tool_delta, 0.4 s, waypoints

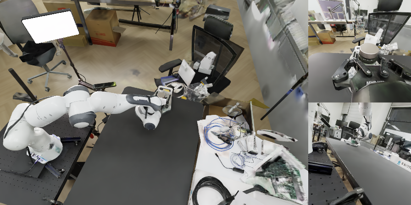R 47 1098 832, 23 34 91, 97 0 -25, 64. Camera 1188, -1 81 58, 100 1 0

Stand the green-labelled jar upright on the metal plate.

R496500500500499500480
